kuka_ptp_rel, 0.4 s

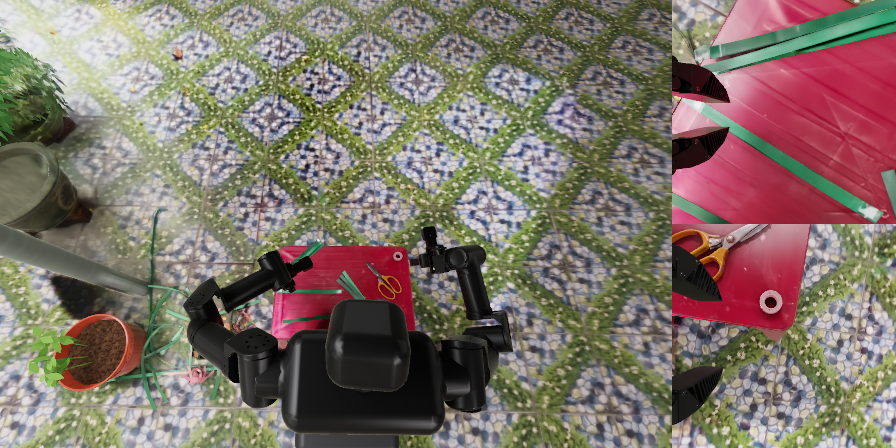R joints -16 -34 8 -98 -73 88 -36, 419 -303 136, 26 4 -96, 17 -99 0, 67. L joints -40 52 -72 -107 34 73 -16, 326 259 52, 1 -3 -100, -87 -50 1, 26. Camera 28 57 1399, 41 0 -91, 1 -100 0

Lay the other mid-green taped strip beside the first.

R: GRIP(68.1)
L: PTP_REL {A1 2.06, A2 3.10, A3 3.47, A4 4.31, A5 2.37, A6 -2.52, A7 0.02}
